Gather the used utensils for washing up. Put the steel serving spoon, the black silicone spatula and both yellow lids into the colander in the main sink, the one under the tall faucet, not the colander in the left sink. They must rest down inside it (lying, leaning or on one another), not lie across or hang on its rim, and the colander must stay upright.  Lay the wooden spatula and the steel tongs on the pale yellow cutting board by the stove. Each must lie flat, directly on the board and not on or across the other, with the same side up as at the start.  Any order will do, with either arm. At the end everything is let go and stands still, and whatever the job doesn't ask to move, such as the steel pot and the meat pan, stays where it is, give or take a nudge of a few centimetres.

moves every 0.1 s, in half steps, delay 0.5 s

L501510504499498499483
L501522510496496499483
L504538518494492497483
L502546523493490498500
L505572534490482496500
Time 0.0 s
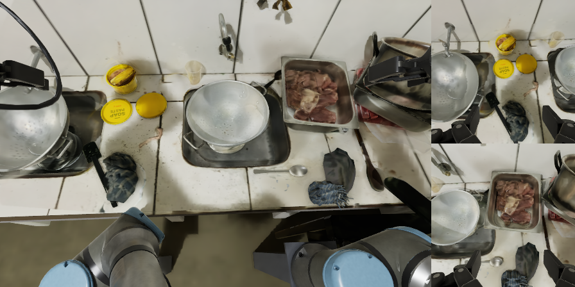C564 R589590330500590544600500499088 L406587325498588547600501502087

L506594544486478494500
L510620557480472491500
L512630561480472491500
L512636564479470490500
L512636564480470491500
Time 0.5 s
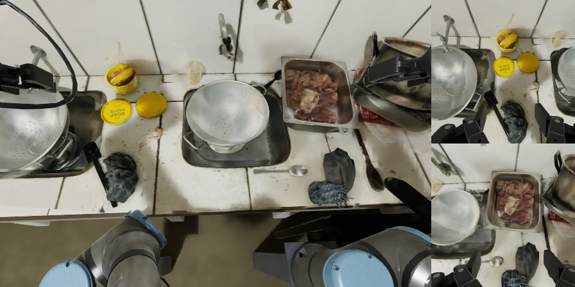C564 R589590330500590544600500499088 L406595329496590543600500509070

L512634564479468493500
L513636562479468493500
L512634561478470491500
L510632565480470491500
L510632565480470491500
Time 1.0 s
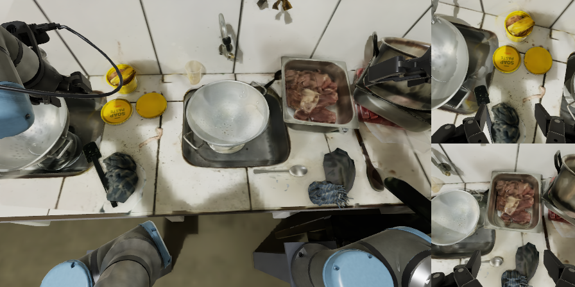C564 R589590330500590544600500499088 L408621342495595529595496530070

L512632567480468491500
L509624555482474493500
L509616547486478494500
L505592526492488497500
L504574513496494499500
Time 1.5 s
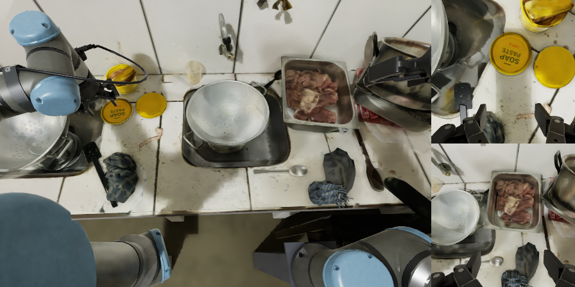C564 R589590330500590544600500499088 L411652356496599512585497553070

L501538501
L501518499
hold
hold
L500516497500502500500
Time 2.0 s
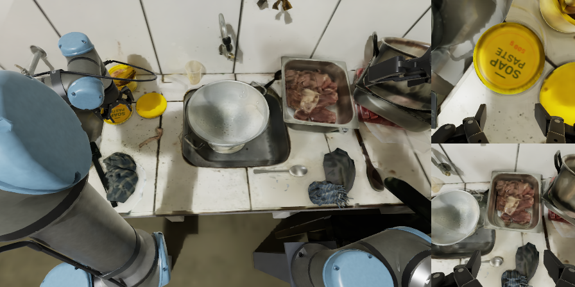C564 R589590330500590544600500499088 L413677367500600500574500567070

L500532497500504500500
L500540497
L499534499
L494524503
L493518507
L484508515500496500500
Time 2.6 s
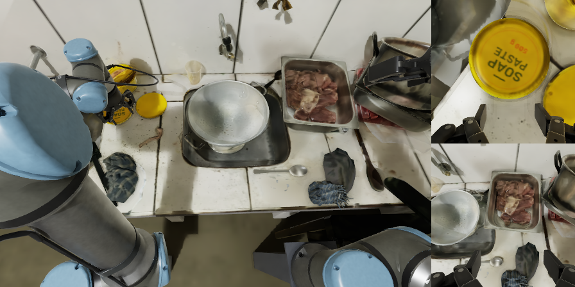C564 R589590330500590544600500499088 L413682366500600500574500567070

L478502524500490500500
L473500526500484500500
L473502526500482500500
L483500517500488500500
L491500508
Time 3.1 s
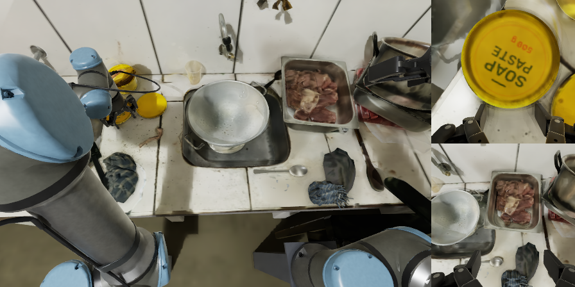C564 R589590330500590544600500499088 L412688367500600500575500566070

L500482500500510500500
L500464500500522500500
L489448505504540496507
L477446511507550490507
L456448521513564479507
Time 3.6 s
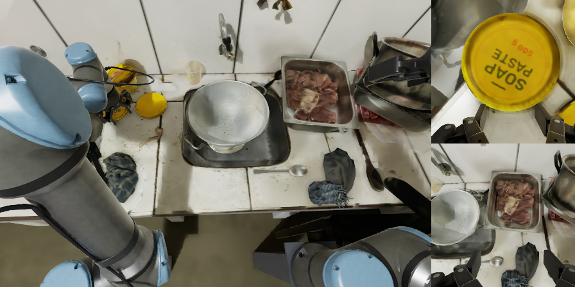C564 R589590330500590544600500499088 L408689372500600500568500573070

L442450526513572473500
L432470536513576465500
L434490541508574462500
L443512542505562462500
L450518537502552467500
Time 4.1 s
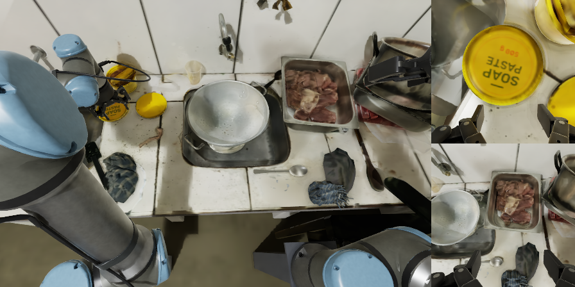C564 R589590330500590544600500499088 L405680372505600501585495553077

L463518528502536476500
L469514522500530480500
L484508510502514490500
L491504506500506497500
hold
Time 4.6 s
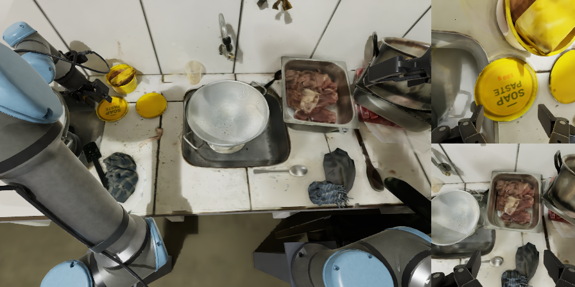C564 R589590330500590544600500499088 L392676380533595499595467500078

hold
hold
hold
L501514501
L501528501
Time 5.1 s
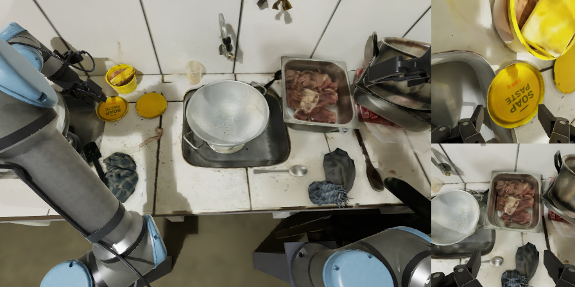C564 R589590330500590544600500499088 L387679384542591493589458485078

L504540501
L507542499
L510536499
L510530499
L511526497
L511526497
L509518497
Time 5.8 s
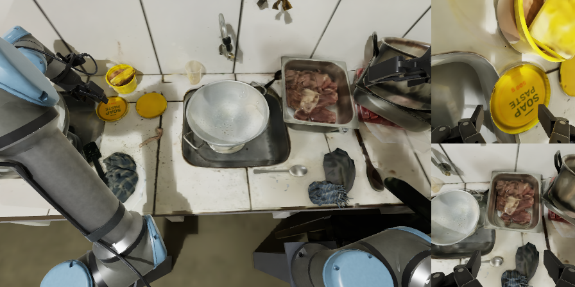C564 R589590330500590544600500499088 L387683384541591493590458485078

L504508499
hold
hold
hold
hold
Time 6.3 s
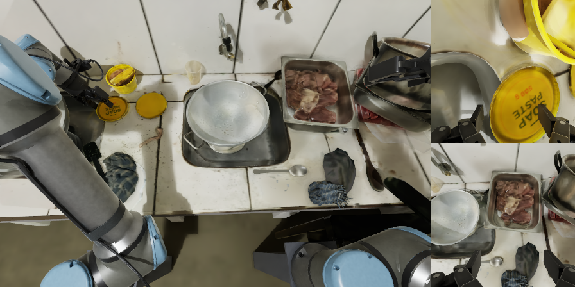C564 R589590330500590544600500499088 L389689384541591493590458485078

L500502500499500499460
L500502500499500499460
L500500500500500500460
L497498500501500501460
L497496500501500501460
L497496500501500501460
L497496500500500500460
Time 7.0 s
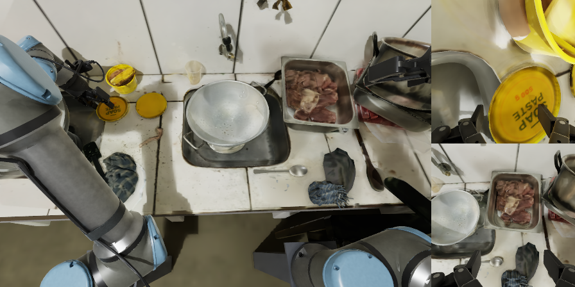C564 R589590330500590544600500499088 L390690384542590492589457485062

hold
hold
L497500500500500500460
L497500500500500500460
L497500500500500500460
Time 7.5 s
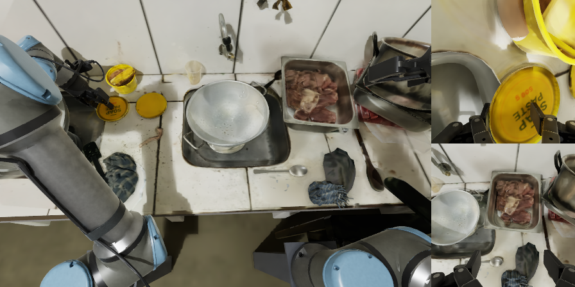C564 R589590330500590544600500499088 L390690384542591493589458485059

hold
hold
hold
hold
L499494499
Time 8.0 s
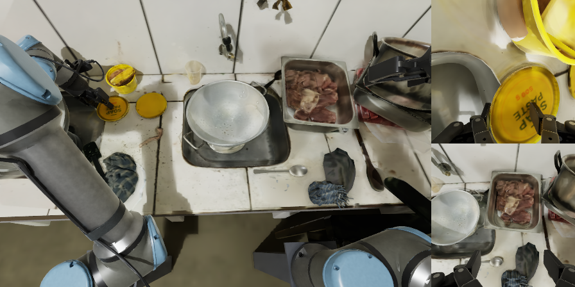C564 R589590330500590544600500499088 L390689384542590493589457485057

L499488499
L501484499500500497490
L500482500500500497460
L500480500500500497460
L499478501500500497460
L500476500500500494460
L501476501500500494460
L503472500499500493460
L504468501499500490463
L506466500499500490466
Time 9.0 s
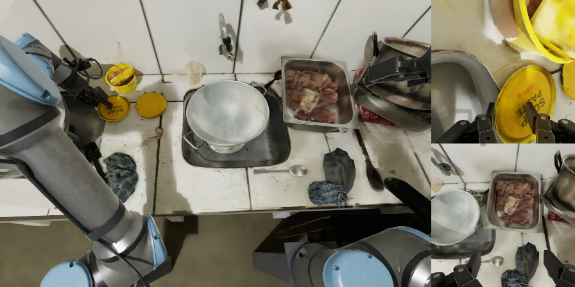C564 R589590330500590544600500499088 L391687383544589492588455485046

L504466499500500489470
L507462499499500490473
L509458497500500489476
L513450496499500490478
L516444493499500487481
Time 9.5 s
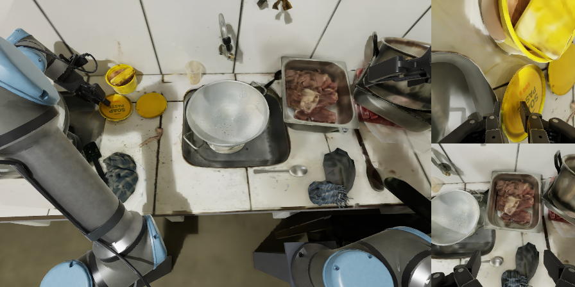C564 R589590330500590544600500499088 L392681383550586491585450486029

L520442495499500487484
L524444493499500487487
L541446494499498490490
L555446494499496493493
L589446492501494496493
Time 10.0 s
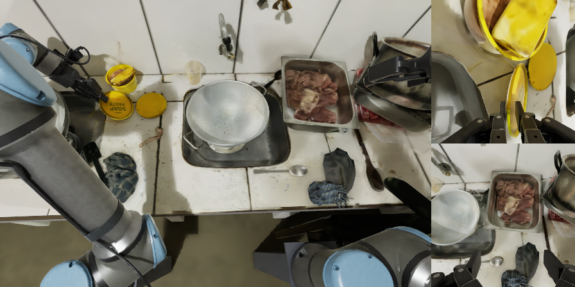C564 R589590330500590544600500499088 L395673382557581490580442487015

L611446488500494497493
L630448485500492497493
L635452487500492497493
L640464487500492497493
L643472490501492499493
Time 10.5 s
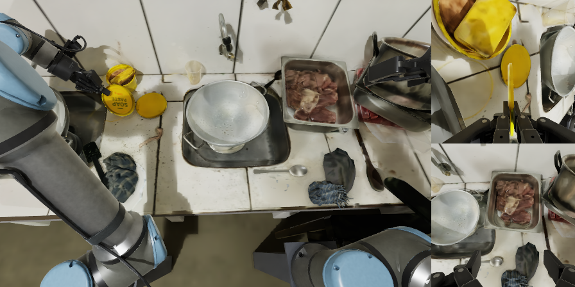C564 R589590330500590544600500499088 L405661381564576490575435489008

L644488491501492499493
L644496491501492501493
L646504492500494500493
L646504492500494500493
L646506492501494499493
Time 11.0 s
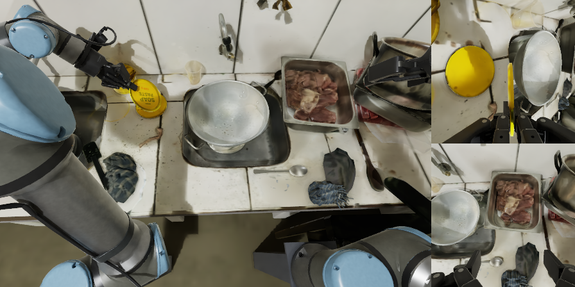C564 R589590330500590544600500499088 L438651378567574494574433494008

L644506491501492501493
L642522491501494501493
L637536492500494500493
L620572495
L608594496
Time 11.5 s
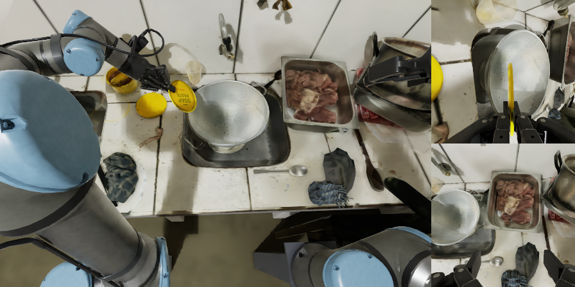C564 R589590330500590544600500499088 L468652376567574497574433498008

L583606497
L572600497
L548580498
L537564498
L518544499
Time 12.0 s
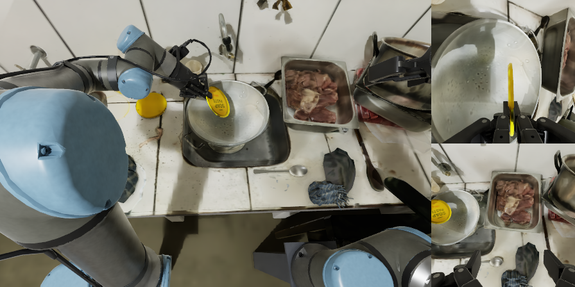C564 R589590330500590544600500499088 L499661375567574500574433500008

L510538499
L503532500
L500532500
L500520500
L500510500
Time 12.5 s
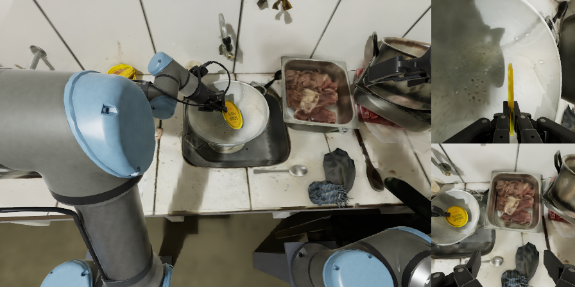C564 R589590330500590544600500499088 L512680374567574500574433501008

hold
hold
hold
hold
L500500500500500500531
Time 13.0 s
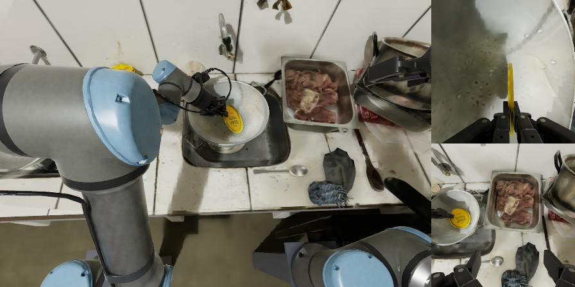C564 R589590330500590544600500499088 L513686374567574500574433501008

L500500500500500500531
L500500500500500500531
L500500500500500500519
L500500500500500500506
hold
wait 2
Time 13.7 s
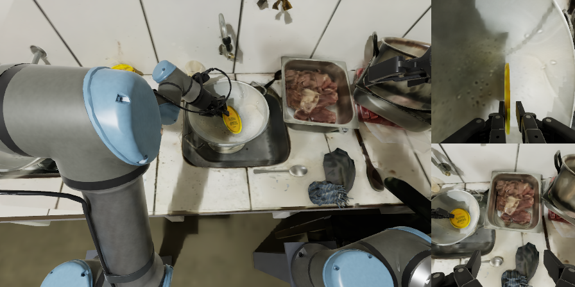C564 R589590330500590544600500499088 L513687374567574500574433501025

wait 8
L494512500501500513500
L489524500500500525500
L479536501499500537500
L475538502499500540500
L466536502501500541500
L462532501501500538500
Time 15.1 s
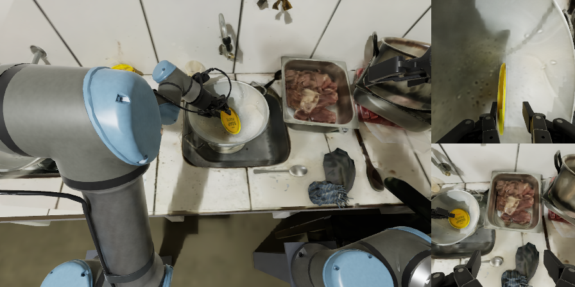C564 R589590330500590544600500499088 L513687374566575500575434501038

L456514501499500534500
L456502501500500531500
L470494501501500518500
L489494503501500507500
L499494501
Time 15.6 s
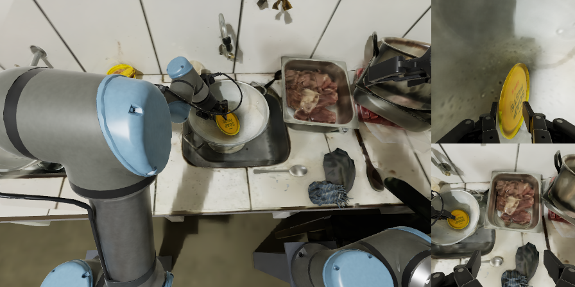C564 R589590330500590544600500499088 L507695374543590500590457501038

L499496501
L499496501
L499496501
hold
hold
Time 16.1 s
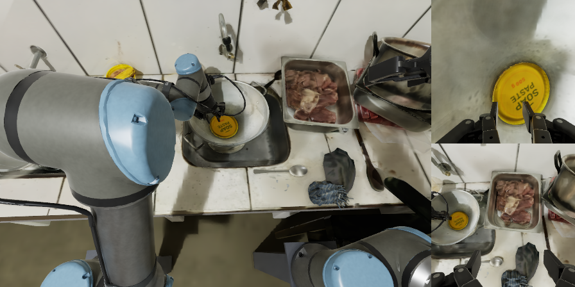C564 R589590330500590544600500499088 L501696374527596500596473501038

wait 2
L500480500500498503500
L499460501
L497424503500494506500
L497402503501492507500
L483384508498482510500
L471382514498474510500
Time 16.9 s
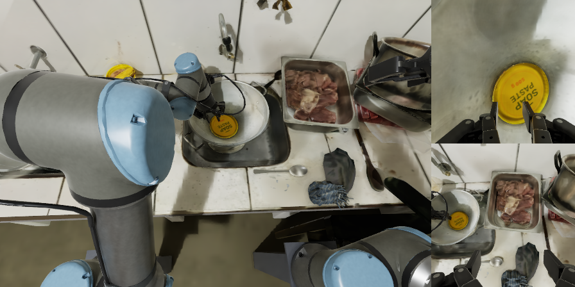C564 R589590330500590544600500499088 L500695374527596500596473501038

L454404522494440508532
L446428525491414508532
L434450530489394508532
L429456533489396508519
L423468536490394507506
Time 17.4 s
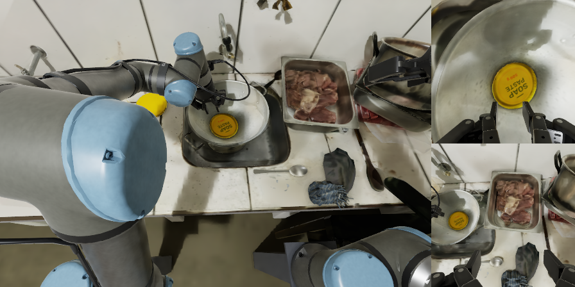C564 R589590330500590544600500499088 L498674375521598501597479511038

L422476534489394505500
L410498540489394505500
L399516545487394507500
L390548548489396508500
L392562546489400508500
